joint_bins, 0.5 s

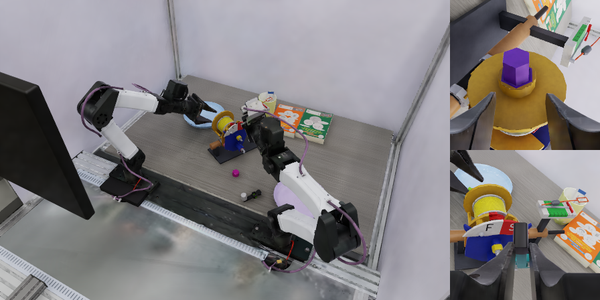R joints 52 37 34 4 8 -17, 207 -86 300, 71 70 1, 67 -68 30, 12. L joints -16 70 36 3 11 -83, 330 137 164, 75 -43 -51, 44 -25 86, 39. Camera -623 -412 1006, 65 33 -69, 45 -89 0

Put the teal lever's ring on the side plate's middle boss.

143 160 116 152 132 85 0 128 128 128 128 128 128 116
